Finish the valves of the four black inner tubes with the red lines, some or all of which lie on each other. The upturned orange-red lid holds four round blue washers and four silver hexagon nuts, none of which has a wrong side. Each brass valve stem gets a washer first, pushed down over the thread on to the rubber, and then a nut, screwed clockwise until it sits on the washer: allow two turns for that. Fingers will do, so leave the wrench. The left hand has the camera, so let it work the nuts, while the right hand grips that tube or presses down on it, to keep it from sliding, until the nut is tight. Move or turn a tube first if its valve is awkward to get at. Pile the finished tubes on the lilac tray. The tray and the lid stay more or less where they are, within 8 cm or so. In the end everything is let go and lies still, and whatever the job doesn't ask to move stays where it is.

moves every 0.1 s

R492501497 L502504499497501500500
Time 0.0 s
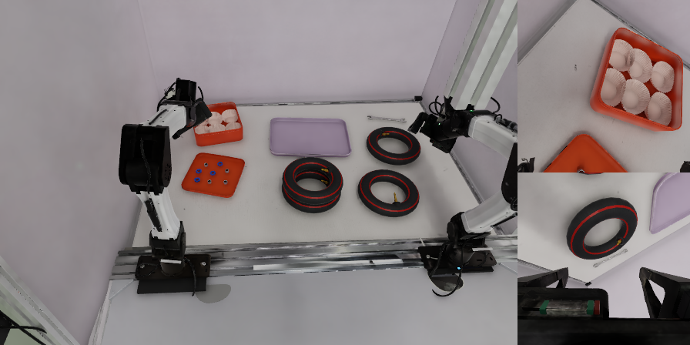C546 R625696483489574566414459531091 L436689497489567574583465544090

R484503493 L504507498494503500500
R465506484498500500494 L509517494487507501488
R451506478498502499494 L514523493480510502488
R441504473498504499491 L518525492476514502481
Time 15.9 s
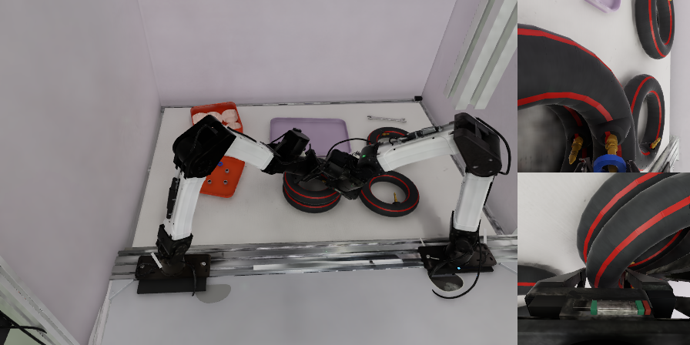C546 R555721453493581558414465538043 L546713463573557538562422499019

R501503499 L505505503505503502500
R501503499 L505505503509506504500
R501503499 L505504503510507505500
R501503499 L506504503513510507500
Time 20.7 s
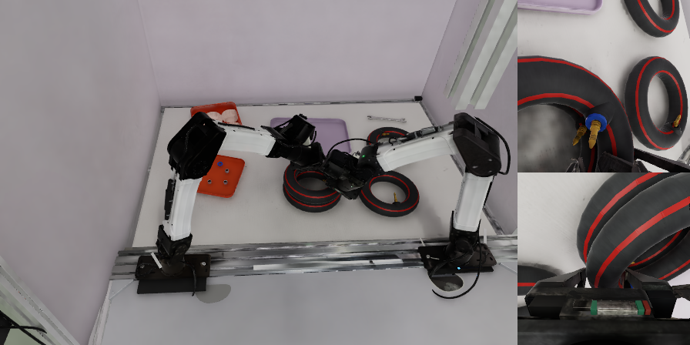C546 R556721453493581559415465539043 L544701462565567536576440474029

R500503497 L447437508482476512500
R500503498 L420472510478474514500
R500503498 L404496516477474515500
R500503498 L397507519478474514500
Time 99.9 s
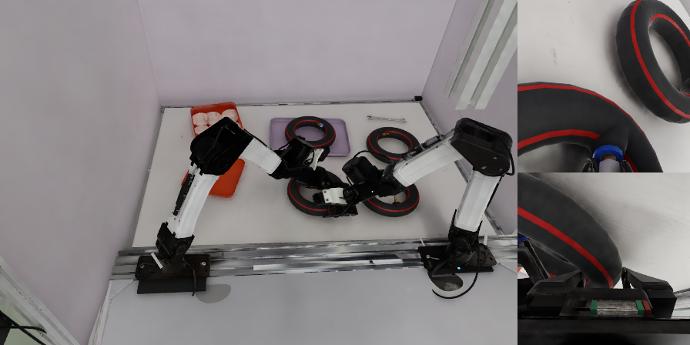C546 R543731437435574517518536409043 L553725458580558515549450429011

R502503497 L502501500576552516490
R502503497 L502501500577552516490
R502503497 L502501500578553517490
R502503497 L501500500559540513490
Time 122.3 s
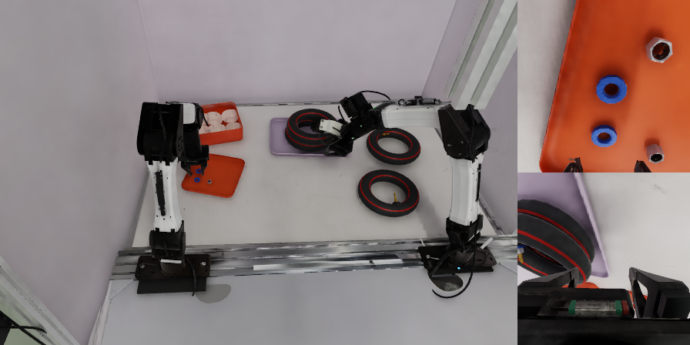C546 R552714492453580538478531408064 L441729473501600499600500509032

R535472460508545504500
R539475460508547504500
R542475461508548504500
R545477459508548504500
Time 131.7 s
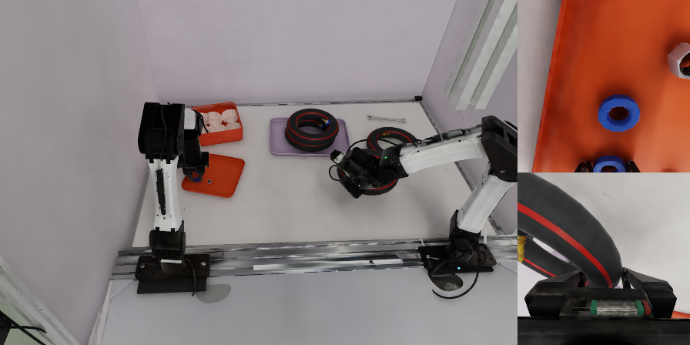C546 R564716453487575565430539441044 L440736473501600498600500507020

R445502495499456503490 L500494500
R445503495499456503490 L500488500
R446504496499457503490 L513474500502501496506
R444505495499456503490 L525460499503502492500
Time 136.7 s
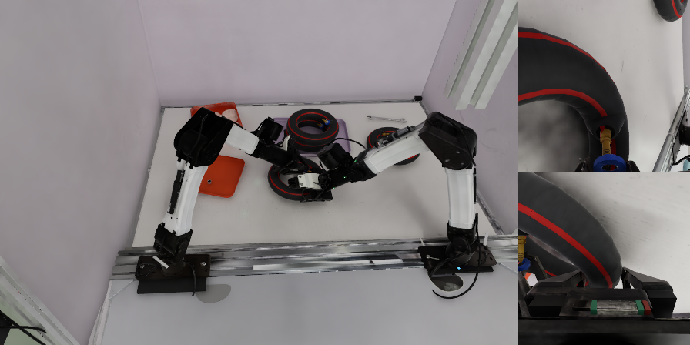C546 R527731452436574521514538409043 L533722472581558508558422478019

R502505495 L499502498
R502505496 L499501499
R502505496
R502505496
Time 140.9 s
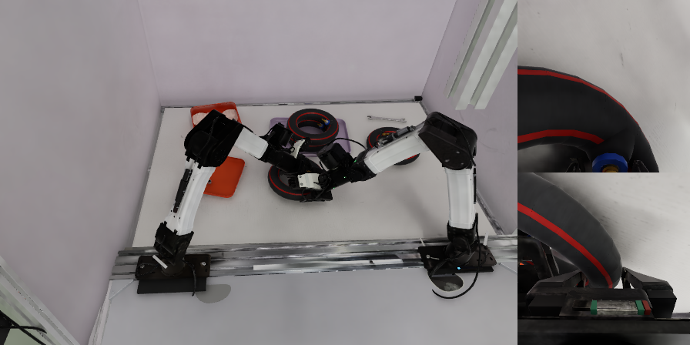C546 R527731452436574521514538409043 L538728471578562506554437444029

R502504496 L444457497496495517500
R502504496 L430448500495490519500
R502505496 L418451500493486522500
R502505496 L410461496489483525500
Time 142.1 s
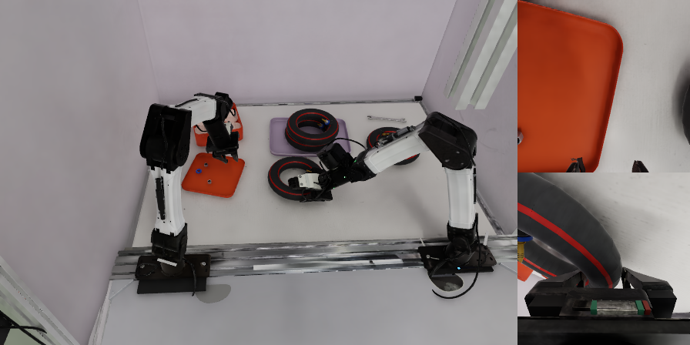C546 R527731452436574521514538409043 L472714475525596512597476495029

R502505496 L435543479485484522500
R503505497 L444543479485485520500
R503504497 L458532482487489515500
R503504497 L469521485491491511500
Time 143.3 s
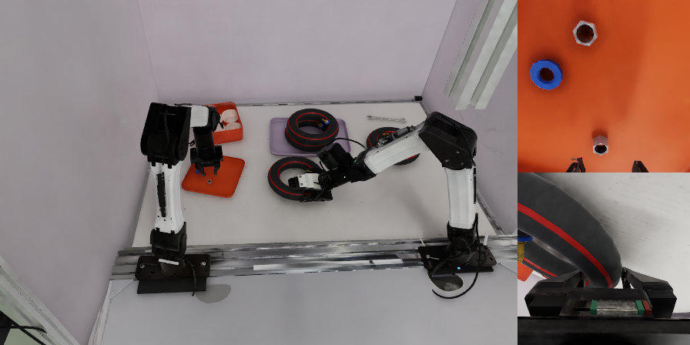C546 R527731452435574521514538409043 L452728472501600503599498513029

R502504496 L496502491496499502500
R502504496 L498500494
R503505496 L500499497
R503505496
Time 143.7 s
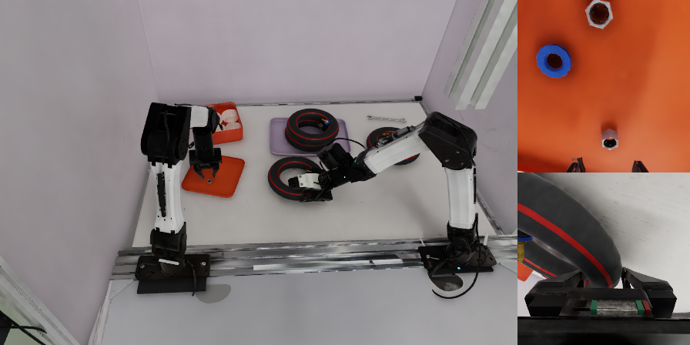C546 R527731452435574521514538409043 L451729470499600498599501514029

R503505496
R503504497 L501499501
R503504497 L501499501
R502504497 L501499501
R502504496 L501499502
R502504496 L501498502
R503505496 L501498502
R503504497 L501498502
R503504497 L501498502
R503504497 L501498502
R502505496 L501498502
R503505496 L501498502
R503504497 L500499502
R503504497 L501504502
R503504497 L501508502
R502504496 L501512502
R502504496 L501514500500501499500
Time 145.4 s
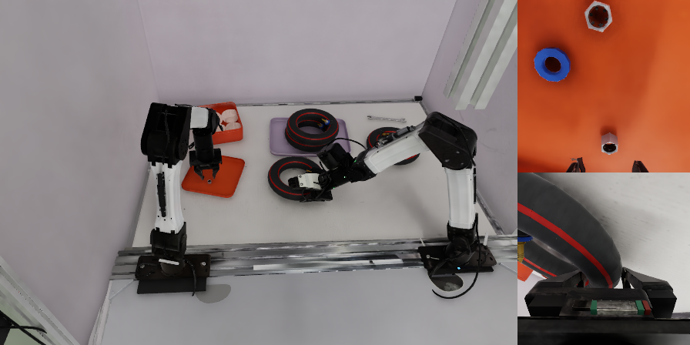C546 R527731452435573521514538409043 L451730470500600500599500515029

R502504497 L501513500
R503504497 L501514500
R503504497 L501515499
R503504497 L501518498
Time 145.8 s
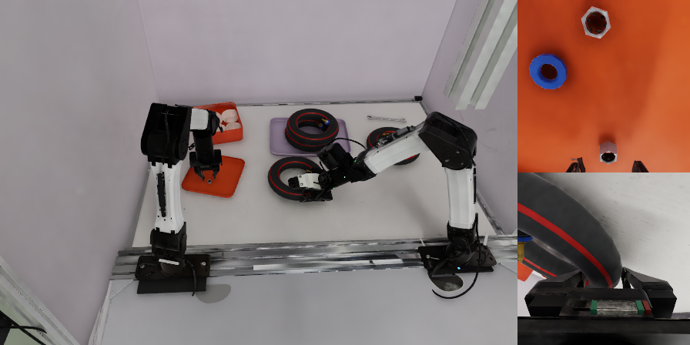C546 R527731452435573521514538409043 L451731471500600501599500515029

R503504497 L501517497
R503505497 L501514497
R502504497 L501511498
R502504497 L501510498
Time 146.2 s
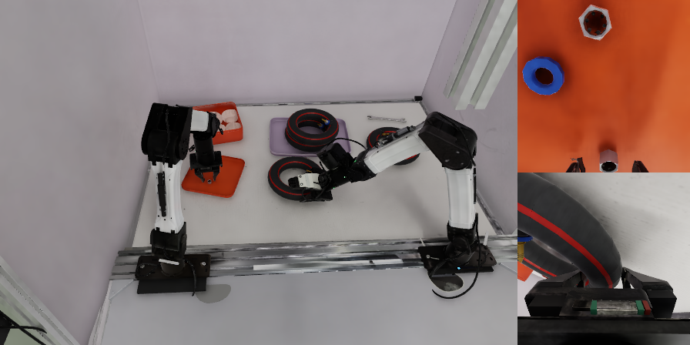C546 R527731452435573521514538409043 L451733471500600502599500515029

R502504497 L501509497
R502504497 L501510497497501500500
R503504497 L500508496
R503504497 L500506497
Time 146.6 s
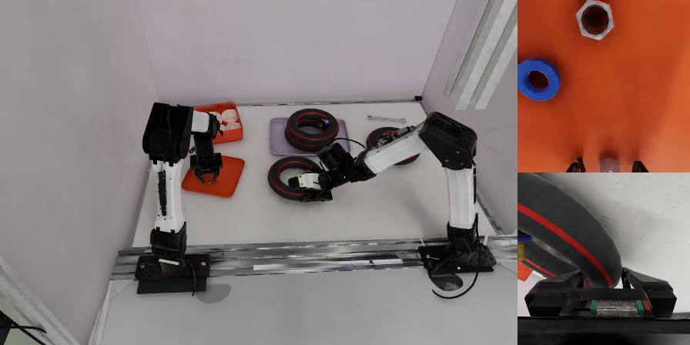C546 R527731452435573521514538409043 L451735470500600499599500514029

R503505497 L500502498
R502504496
R502504496
R502504496 L500500500500500500478
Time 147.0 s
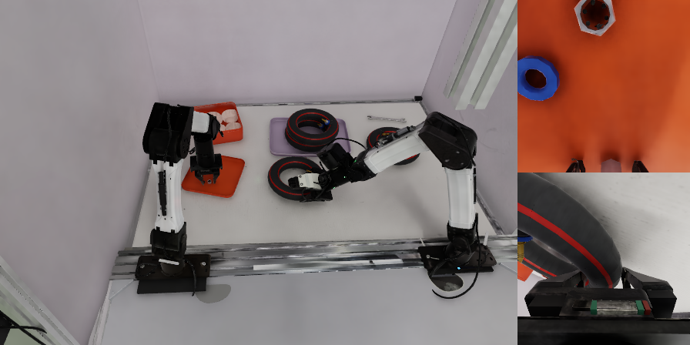C546 R527731452435573521514538409043 L451735470500600499599501514025

R503504497 L500500500500500500478
R503504498 L500500500500500500487
R503504497
R503504497
R502504497
R503504497 L500494500
R503504497 L500488500
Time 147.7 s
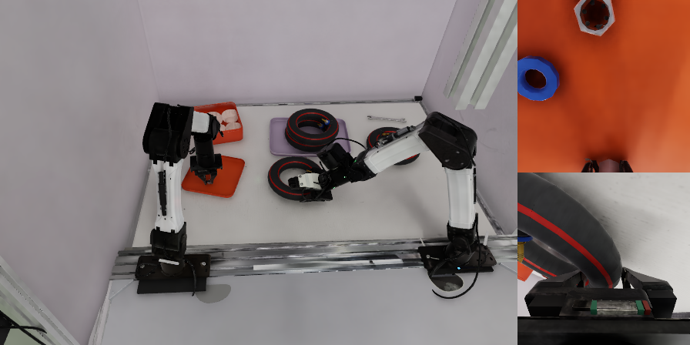C546 R527731452435573521514538409043 L451735470500600499599501514012

R503504497 L502467500501500494490
R502504497 L505446501501500489490
R502504497 L532440504504500479490
R502504497 L556440508507499471490
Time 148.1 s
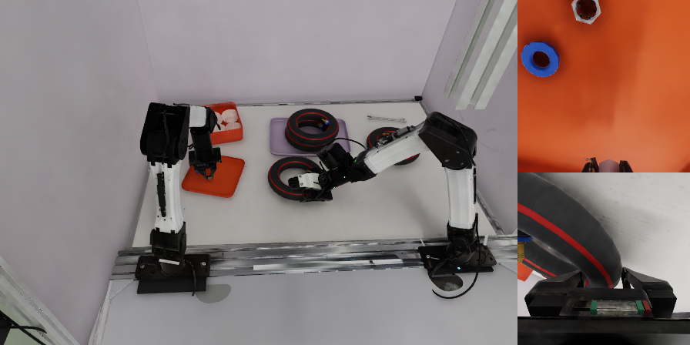C546 R527731452435573521514538409043 L454727470509600499599491514012

R503504497 L580456503506500466490
R503504497 L593470500503499464490
R503504497 L600476503504498463490
R502504497 L601477507505497462490
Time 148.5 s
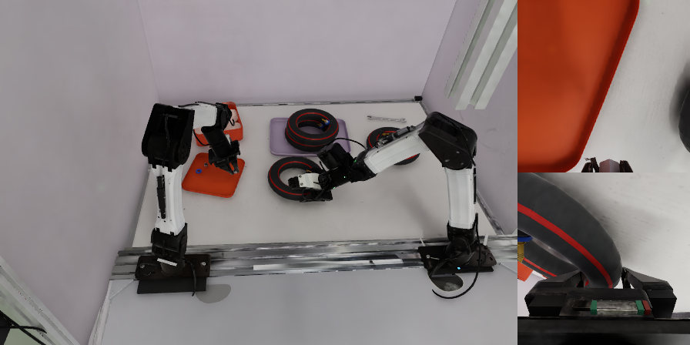C546 R527731452435573521514538409043 L474721469533594500594467511012

R502504497 L600479508504496462490
R502504497 L600479508504496462490
R503504497 L599479510504496462490
R503504497 L598481510503496462490
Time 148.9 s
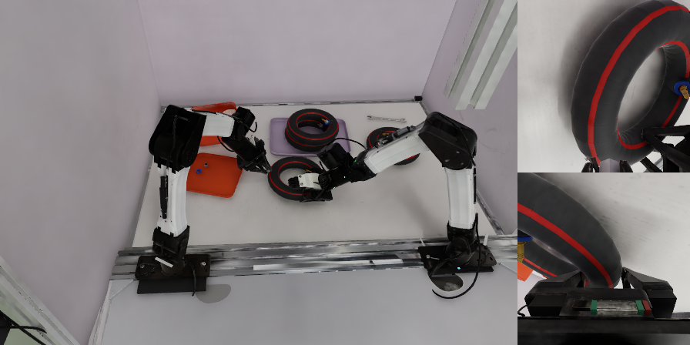C546 R527731452435573521514538409043 L505719468563578504577437511012

R503504497 L585486511502497468490
R503504497 L572489513502497474490
R503504497 L553490513503497481490
R502504497 L539491513503498487490
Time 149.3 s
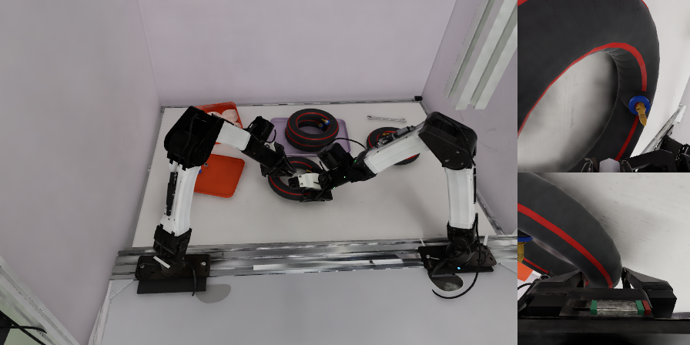C546 R527731452435573521514538409043 L524723469576565505564424513012

R502504497 L528488511503499490490
R502504497 L521487510503499492490
R503504497 L517484510503500493490
R503504497 L515480510504500493490
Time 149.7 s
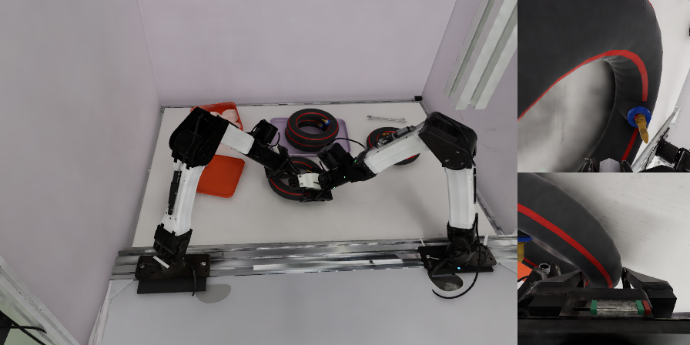C546 R527731452435573521514538409043 L527725469577564505563423514012

R503504497 L514480509504500494490
R503504497 L514480509504500494490
R503504497 L513480509504500494490
R503504497 L513480509504501494490
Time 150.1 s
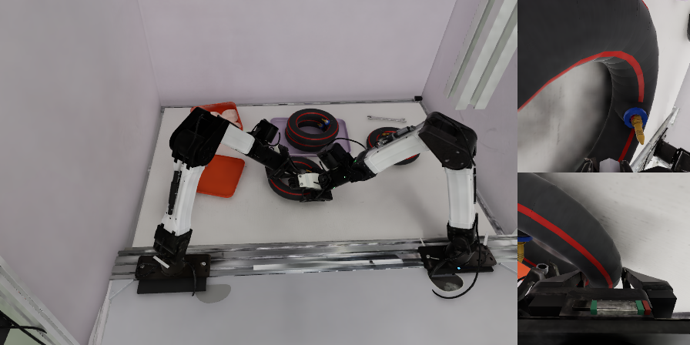C546 R527731452435573521514538409043 L528724470578563506562422514011

R503504497 L511482508504501494490
R503504497 L508487505503501496490
R502504497 L504495500
R503504497 L501499498
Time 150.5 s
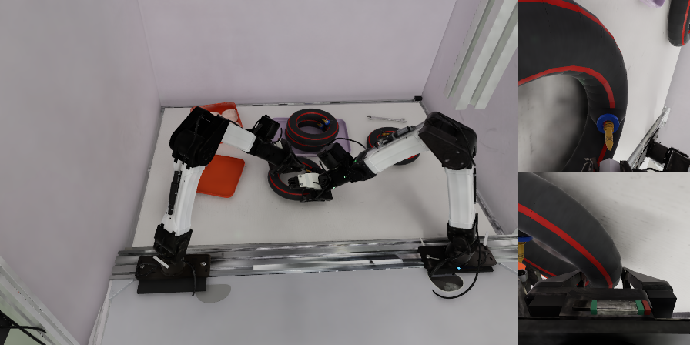C546 R527731452435573521514538409043 L530720472580559508558420511011

R503504497
R503504497
R503504497
R503504497
R503504497 L502502500
R503504497 L504504500
R503504497 L507505500
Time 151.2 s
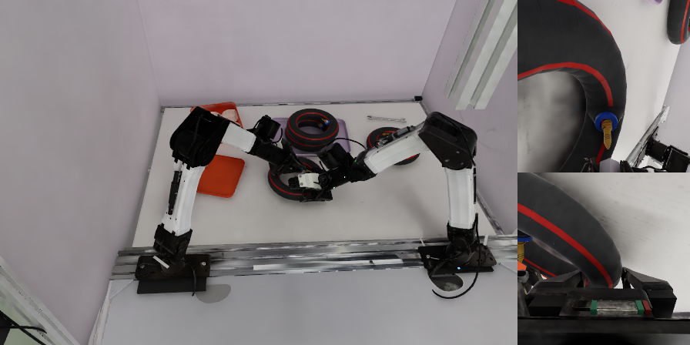C546 R527731452435573521514538409043 L531720471580559507558419511012

R503504497 L506505501
R503504497 L506505501
R503504497 L505504503
R503504497 L504503503
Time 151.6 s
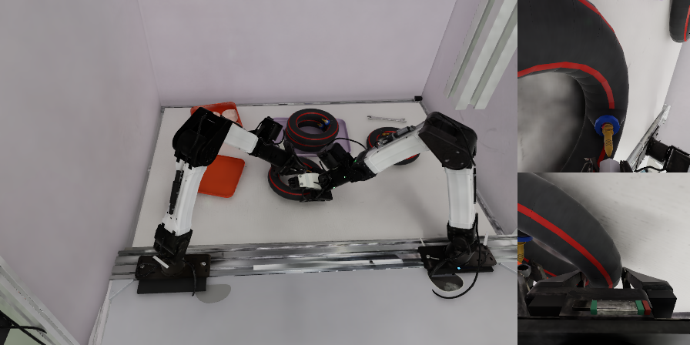C546 R527731452435573521514538409043 L533721471581559506558419511012

R503504497 L503502503
R503504497 L501502502
R503504497 L500502502
R503505497 L500502503
R503504497 L500502502
R503504497 L500502502
R503504497 L500502502
R503504498 L500502502
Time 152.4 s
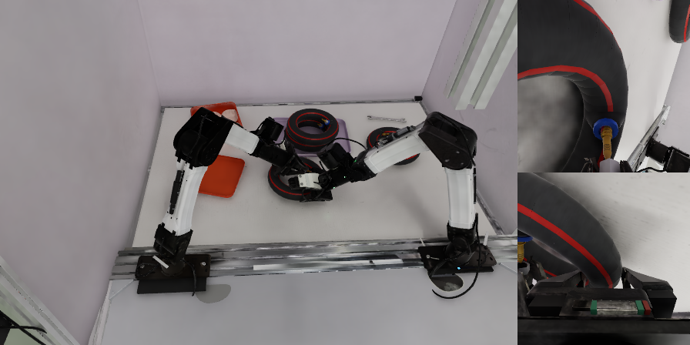C546 R527731452435573520514538409043 L533722471581559506558419511012

R503504498 L499501502
R503504498
R503504497
R503504497
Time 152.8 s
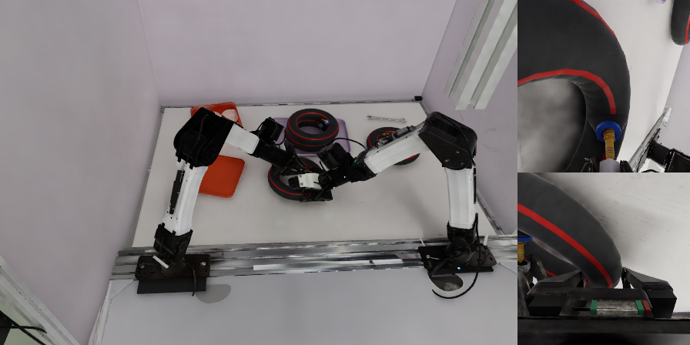C546 R527731452435573520514538409043 L533722471580559507558420511012

R503505497
R503505497 L501500501
R503504497
R503504497 L503502501
R503504498 L504504501
R503504498 L503505500
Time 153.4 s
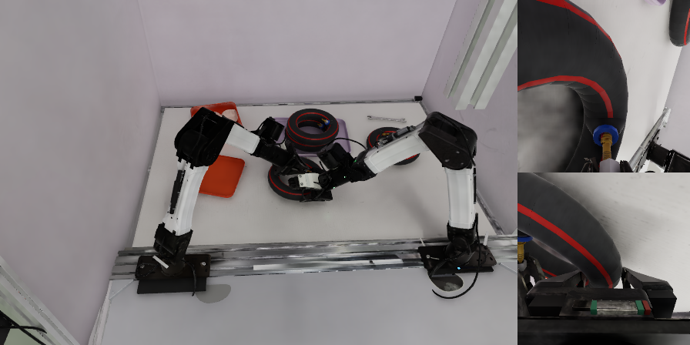C546 R527731452435573520514538409043 L534722472580559507558419511012

R503504498 L502504499
R503504497 L501502499
R503504497
R503505497
R503504498
R503504498
R503504498
R503504497 L503503499
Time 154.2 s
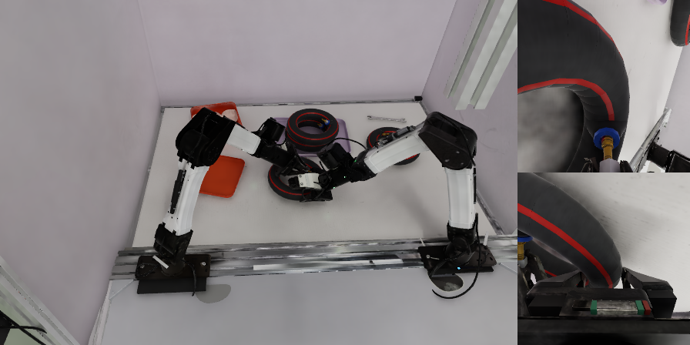C546 R527731452435573520514538409043 L534723472580559507558419511012

R503504497 L505504499
R503504498 L507505500
R503504498 L508505501
R503504498 L507505501
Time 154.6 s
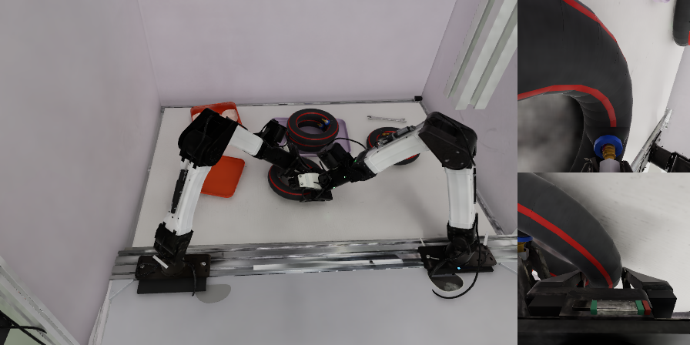C546 R527731452435573520514538409043 L536724472580559507558419511012

R503504497 L507505501
R503504498 L504503501519514502490
R503504498 L502502501539528504490
R503504498 L501500500556540506490
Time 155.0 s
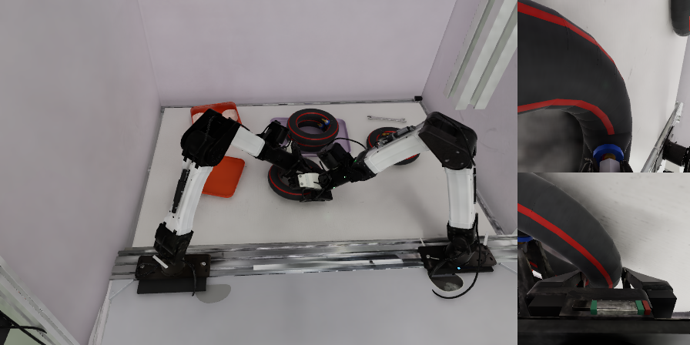C546 R527731452435573520514538409043 L538725472580559507559420490012

R503504497 L500501500566547507490
R503504497 L501501501571551507490
R503504497 L501501501574553508490
R503504498 L501501501575554508490
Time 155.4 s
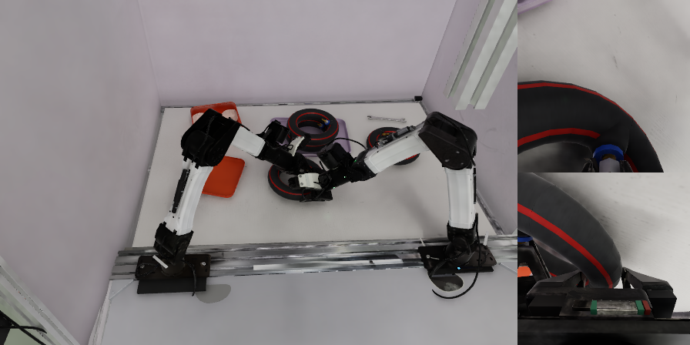C546 R527731452435573520514538409043 L538725472580559507548444432011

R503504498 L501501501576555508490
R503504498 L501501501577556508490
R503504498 L501501500579557508490
R503504498 L500500500560544506490
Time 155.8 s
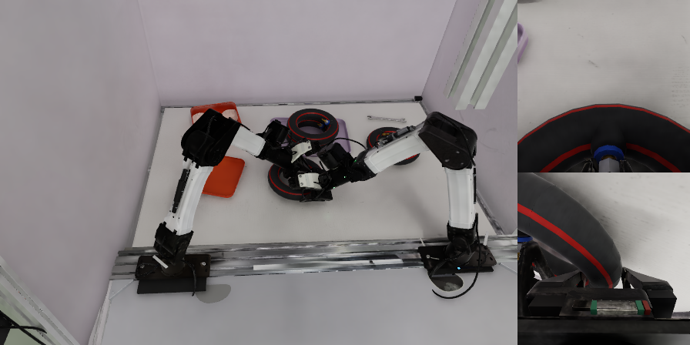C546 R527731452435573520514538409043 L538726472580559507507502400011

R503504498 L499499500541531504490
R503504497 L499499499505504500521
R503504497 L499499499474482497521
R503504498 L499498499451466495519
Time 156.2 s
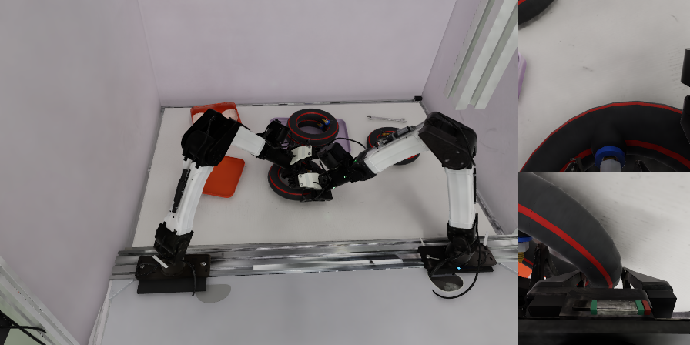C546 R527731452435573520514538409043 L538725473580559508491525404031

R503504498 L498499499437456494500
R503504498 L498499498430452493500
R503504498 L497499498427449493500
R503504498 L497500498426448492500
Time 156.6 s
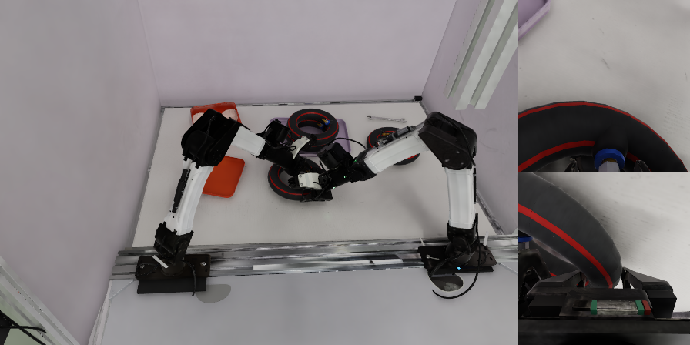C546 R527731452435573520514538409043 L538725473580559508537461416031

R503504498 L497500498425447492500
R503504498 L496500498424447492500
R503504498 L496500497424447492500
R503504498 L496501497444461495494
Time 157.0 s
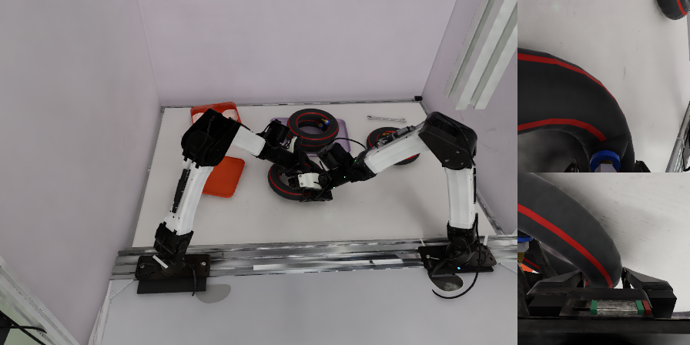C546 R527731452435573520514538409043 L538725473580559508559421482031

R503504498 L497502497464475497494
R503504498 L497502496500501501477
R503504498 L498502496529522504481
R503504498 L498502496551537506489
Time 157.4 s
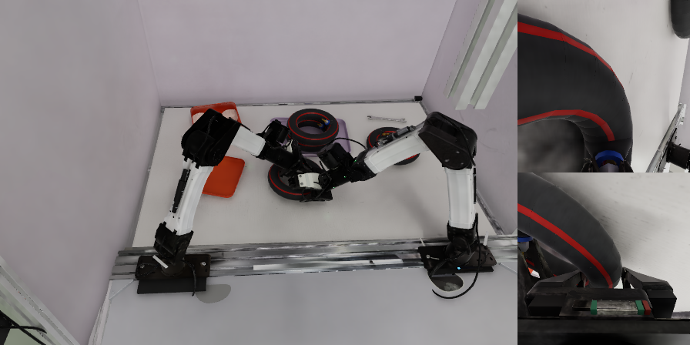C546 R527731452435573520514538408043 L538725473580560508560421489012

R503505497 L500500496563547506500
R503504498 L500501496569551507500
R503505498 L500502496572553508500
R503504498 L500502496573554508490
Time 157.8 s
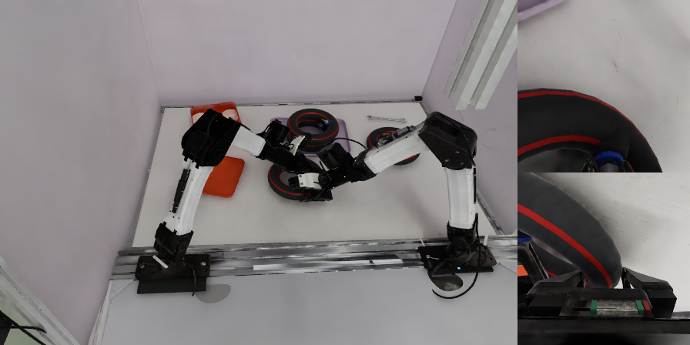C546 R527731452435573520514538408044 L538725473580559508544451424012

R503504498 L499503497574555509490
R503504498 L500503497576556509490
R503504498 L500503498577556509490
R503504498 L498503499559543507490
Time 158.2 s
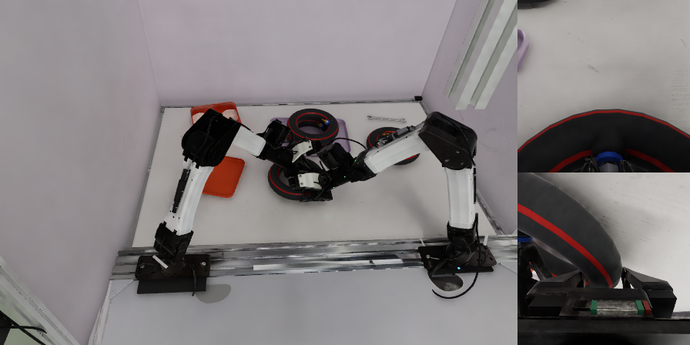C546 R527731452435573520514538408044 L539725472581558507501511401012

R503504498 L496501499540529505490
R503504498 L496501499499500501521
R503504498 L496501500463474498521
R503504498 L495501500436455495519
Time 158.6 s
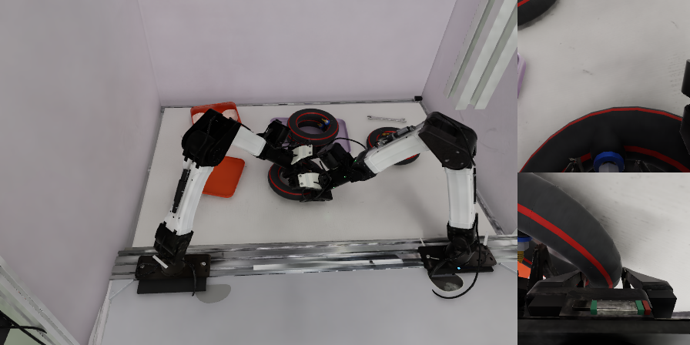C546 R527731452435573520514538408044 L539725472581558507498515401031

R503504498 L495501500420444493500
R503504498 L495501499412439492500
R503504498 L495501499407435491500
R503504498 L495501499403432491500
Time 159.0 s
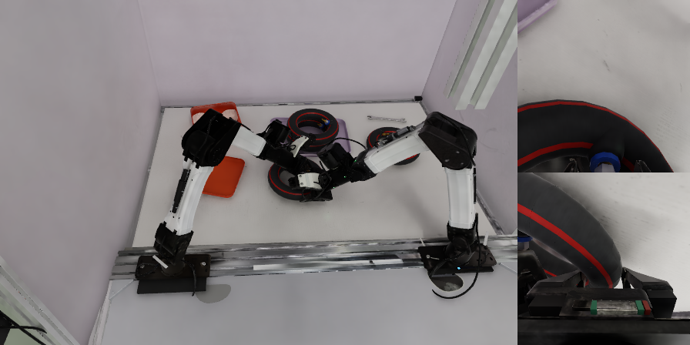C546 R527731452435573520514538408044 L539725473581558508542452423031

R503505498 L494501498398428490500
R503504498 L495502498418442492494
R503504498 L495503498437456495494
R503504498 L495503498477484499477
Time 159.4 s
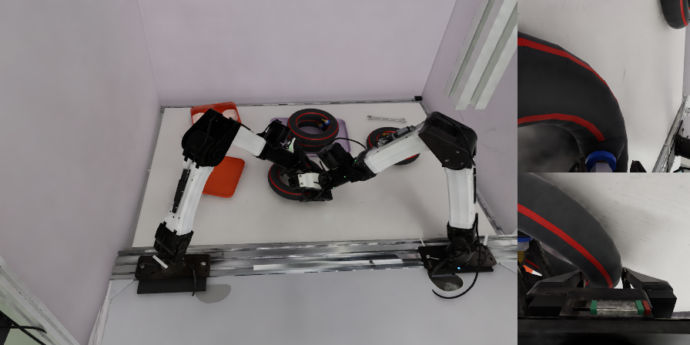C546 R527731452435573520514538408044 L539725473580559508559420490023

R503504498 L496503498515511503481
R503505498 L497502497543532505488
R503505498 L499500497559544506495
R503504498 L499500497567550507495
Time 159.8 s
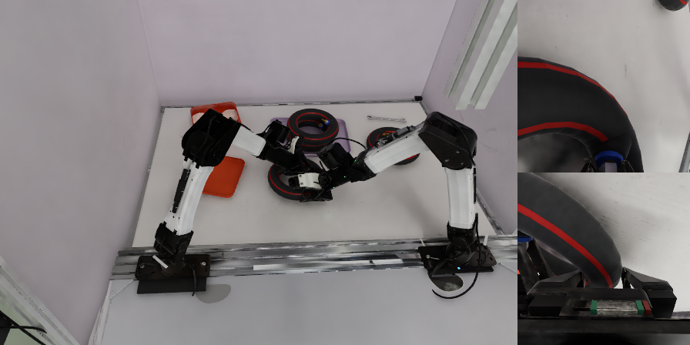C546 R527731452435573520514538408044 L538725473580560508556431455013

R503504498 L500501497571553507495
R503504498 L500501497573554508490
R503504498 L500502498574555508490
R503504498 L500502498575556508490
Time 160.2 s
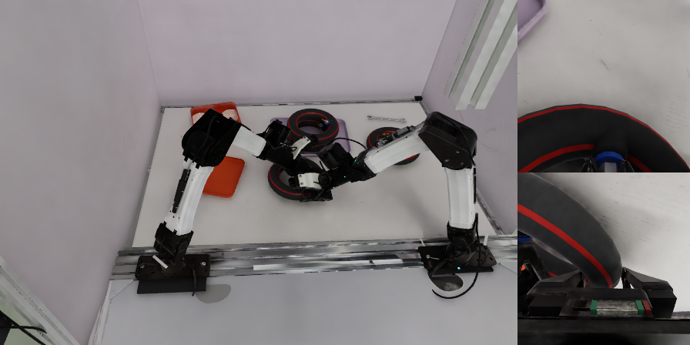C546 R527731452435573520514538408044 L539725473580559508529473408013

R503504498 L500502498576556509490
R503504498 L498501498558543507490
R503504498 L496500499539529505490
R503504498 L496500499498500500520
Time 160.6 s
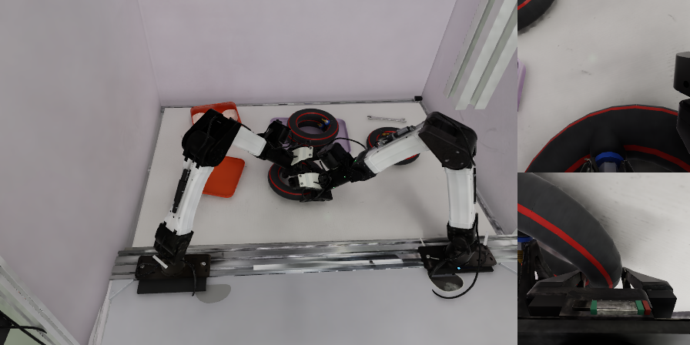C546 R527731452435573520514538408043 L539725472581559508488529405013

R503504498 L496500500462474497520
R503504498 L496500500435455494518
R503504498 L496500499420444492500
R503505498 L496500499413439491500
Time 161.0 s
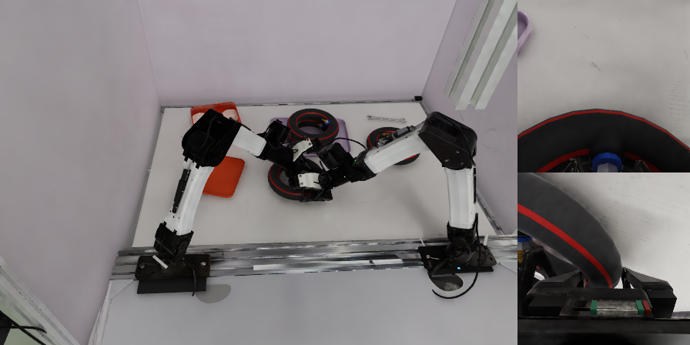C546 R527731452435573520514538408043 L539725472581559508522483404031

R503504498 L496500499408435491500
R503505498 L496501499403432490500
R503504498 L495501499398428490500
R503504498 L495501499418442492500
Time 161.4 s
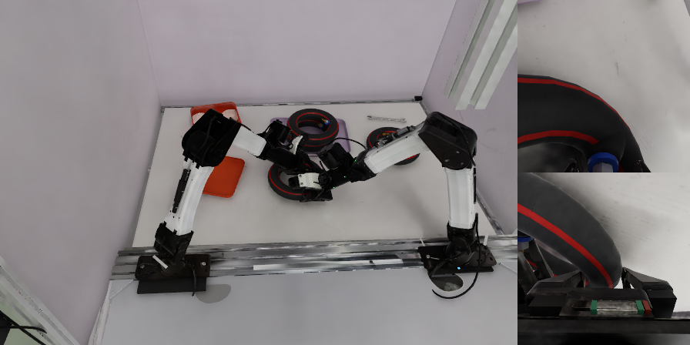C546 R527731452435573520514538408043 L539725473581559508556429457031

R503504498 L495502499438456494500
R503504498 L494502498457471496500
R503504498 L494502498475483498500
R503504498 L494502498487491499500
